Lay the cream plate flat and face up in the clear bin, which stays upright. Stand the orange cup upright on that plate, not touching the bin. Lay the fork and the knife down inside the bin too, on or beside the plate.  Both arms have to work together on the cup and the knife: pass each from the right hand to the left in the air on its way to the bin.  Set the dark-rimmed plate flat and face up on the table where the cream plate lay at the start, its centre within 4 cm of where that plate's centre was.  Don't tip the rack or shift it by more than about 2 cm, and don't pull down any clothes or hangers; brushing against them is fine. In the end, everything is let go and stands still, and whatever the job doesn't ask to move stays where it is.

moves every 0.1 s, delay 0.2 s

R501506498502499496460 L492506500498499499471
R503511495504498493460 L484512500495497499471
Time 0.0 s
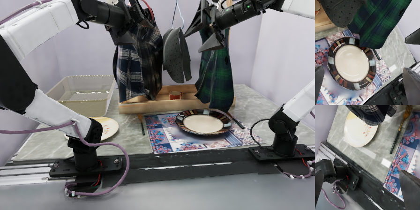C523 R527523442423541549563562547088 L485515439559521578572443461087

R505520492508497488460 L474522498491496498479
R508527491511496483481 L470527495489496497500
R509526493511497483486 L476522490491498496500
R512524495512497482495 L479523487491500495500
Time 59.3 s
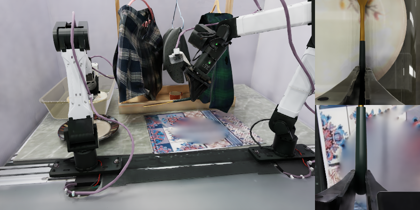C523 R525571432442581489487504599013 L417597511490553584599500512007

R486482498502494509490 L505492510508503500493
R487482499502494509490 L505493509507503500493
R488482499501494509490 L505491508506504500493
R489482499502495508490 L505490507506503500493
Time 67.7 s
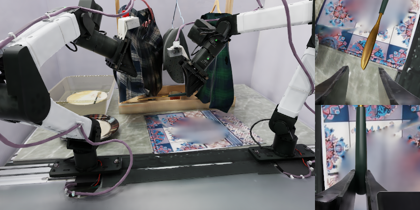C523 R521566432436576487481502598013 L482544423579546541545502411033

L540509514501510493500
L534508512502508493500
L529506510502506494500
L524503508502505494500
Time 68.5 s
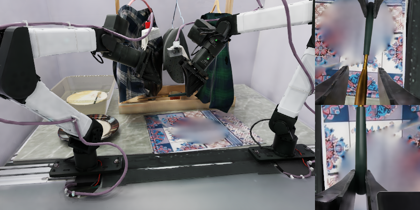C523 R521566432436576487481502598013 L500551428589539524525501403033

L511507500498505497500
L511508498498505497500
L511507498498506497500
L509505497498505498500
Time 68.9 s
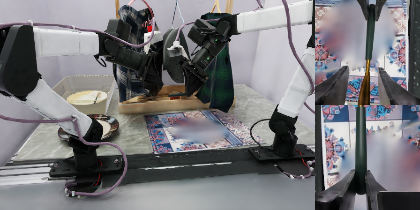C523 R521566432436576487481502598013 L502553429590537522523502403033

L507502497498504498500
L506501497498503498500
L505501497498503498500
L505502497498503499500
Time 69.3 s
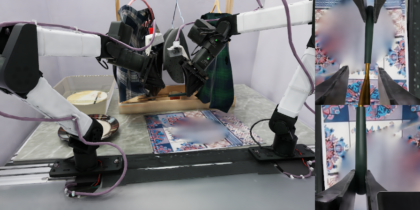C523 R521566432436576487481502598013 L504554429591536520521502402033

L504502497497503499500
L504502497497502499500
L502501498
hold
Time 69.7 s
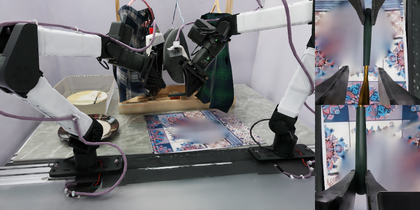C523 R521566432436576487481502598013 L505555429592535519519502402033

hold
hold
hold
hold
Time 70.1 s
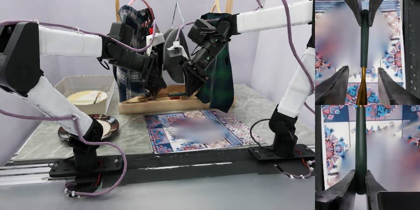C523 R521566432436576487481502598013 L505555428592535517518500402033

L501503501496500500500
L502505502492500499500
L504508503485500498500
L504509504480500497500
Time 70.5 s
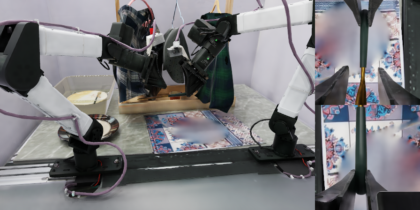C523 R521566432436576487481502598013 L505555428592535516518498402033

L504508505477499496500
L505507506475499495500
L506505505475499494500
L506504505475499494500
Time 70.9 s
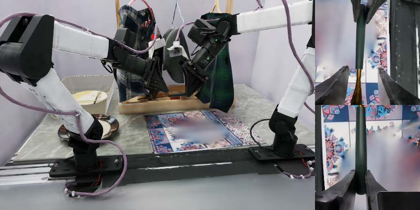C523 R521566432436576487481502598013 L507560429593536509518478404033

L506504502481499495500
L506504500487500496500
L505504498492500497500
L503502499495500497500
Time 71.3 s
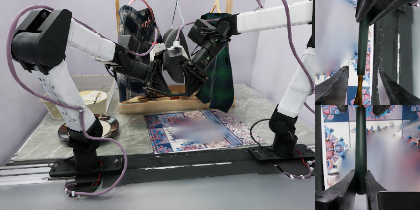C523 R521566432436576487481502598013 L509563430594533502518455412033

L503503499498500498500
L503503498
L504505497
L504506496
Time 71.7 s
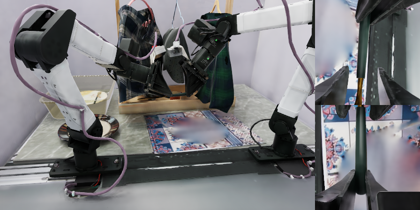C523 R521566432436576487481502598013 L510565430595531501517450415033

L503504498
L502503500
L501501502501499501467
L501502502500499501467
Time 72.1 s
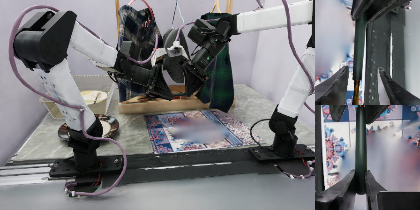C523 R521566432436576487481502598013 L511566429595530499515450415033

L500502502500499501479
R500500502 L500501501500499501492
R500500502 L500501501500499501492
R500500502 L500501501500499501492
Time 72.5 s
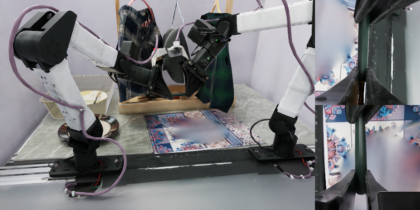C523 R521566431436576486481502598013 L511566429595530500516450415009

R500500502
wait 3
R500500501501500500528
R499499501501500500528
R500498501501500500526
R501497500
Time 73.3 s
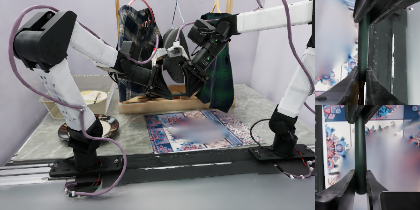C523 R521566431437576487481502598026 L511566429595531501517450415009

R509488501 L499498499
R517478501 L498498499
R524469503500502501486 L489495496500497503492
R527463502501505502486 L480493493500495505492
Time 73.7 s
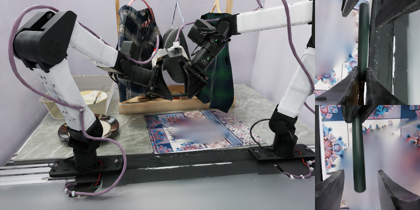C523 R522566432437577488482501598040 L511567429595532501518450415009

R519470501502509503490 L467490490501491509492
R511480502503513503500 L458487489503489511492
R504490504502514502500 L459490491503489512492
R498497510502517502500 L458491490503489514492
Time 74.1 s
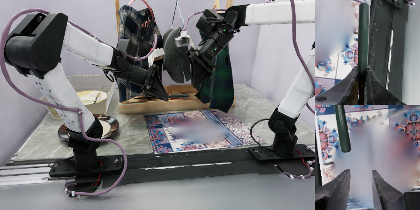C523 R527558436435575495489497599027 L506566426593537505525449418009

R494502513503519503500 L456493490502489515492
R491503514503519504500 L456494489501489515492
R489502516505520505500 L454493487501489515492
R487499519506521507500 L453493485501489516492
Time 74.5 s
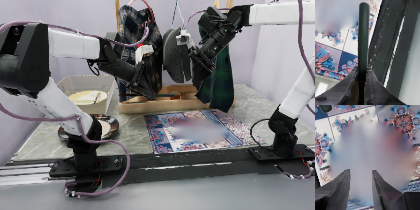C523 R527558439435575507504494600027 L494564423586548517541453422009

R487498519506520507500 L456494485501490515492
R487499521506522507500 L455494484501490515492
R485500524507523508500 L454495482501490516492
R487502521506520507500 L460495484501492515492
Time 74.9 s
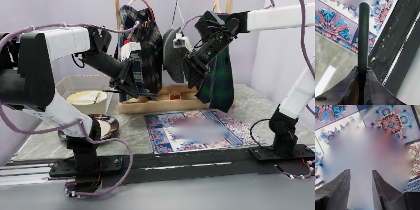C523 R524561443435573522522490597027 L481562420576559528558460429009

R486506523506522506500 L460493484501491516492
R485506525506524507500 L458493484501491517492
R487504521506520506500 L465494487501492514492
R488505522506521507500 L463494490502492515492
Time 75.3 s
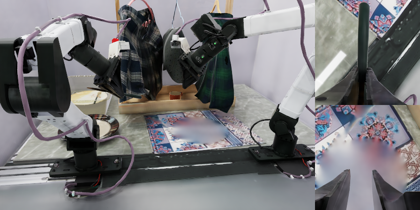C523 R520563448438569538540486591027 L469560416562569536572468438009

R489505524507523508500 L461494492501492515492
R490503520507520507500 L467493495502493513492
R490505519507520507500 L465492502503493513492
R491504519507521507500 L466495507501495512492
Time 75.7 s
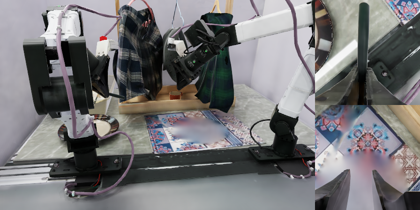C523 R517566454443564552556484581027 L457559415546576545584479450009

R491503519507520508500 L463494512502493511492
R492505519507520508500 L461495520503493510492
R494505519508520508500 L463496526505494509492
R494504519508521508500 L461495533507494509492
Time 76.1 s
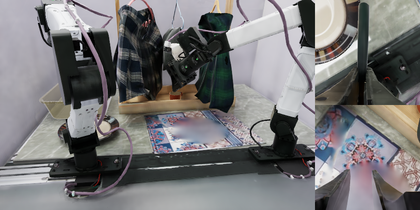C523 R514569458451559564569482570027 L447559416534581548590487459009

R496502514506516506500 L469494529507496508492
R496502514506516506500 L470493533509496508492
R496501515507517507500 L470494537509496507492
R494502516508519508500 L468494543510494507492
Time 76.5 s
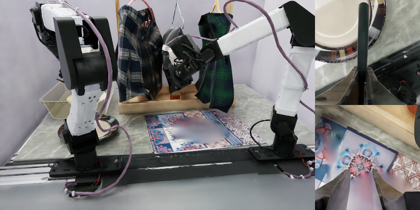C523 R512573462459554573580482558027 L438560423528583549593489465009

R495500513507515507500 L473494536509495505492
R496497514508516507500 L473493539510494505492
R495495515509517509500 L474493541511494504492
R494497517509519509500 L472494548511493503492
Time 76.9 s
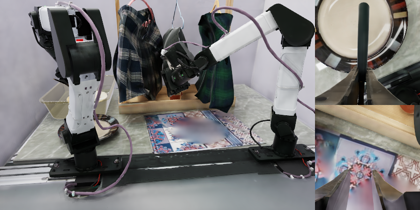C523 R511577465468550580587482546027 L431562432524582552595493468009

R494496513508515508500 L476494540510495503492
R495493514509515508500 L477493542511495504492
R496491515510516509500 L478491545512495504492
R495493517510518509500 L476493551512495503492
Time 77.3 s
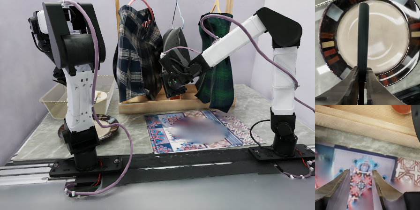C523 R510580468477545586593483534027 L424565441520580556596494473009

R496493513508515508500 L479492543510495503492
R497493514507513507500 L479491544511495504492
R498491515507511507500 L479489547513495504492
R497493518507511506500 L477490553514495504492
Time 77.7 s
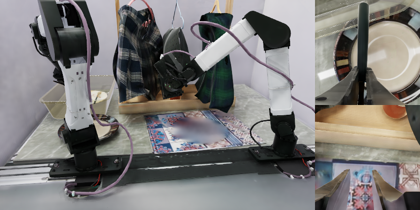C523 R509582472486539591597486521027 L419567451518578560597495477009

R499494515506509505500 L479490545512495503492
R500495517505507504500 L479490546512495503492
R502494519504506503500 L479488549513495504492
R502494523504505503500 L478490555514495504492
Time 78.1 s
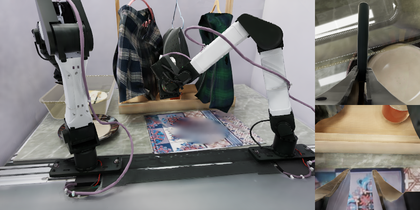C523 R507583474490535593598489515027 L415570461515575564598496481009

R501494519503504502500 L481490546512496504492
R500494518503503501500 L481489546513495503492
R498494517 L479488549514494504492
R498495519 L478488556515494504492
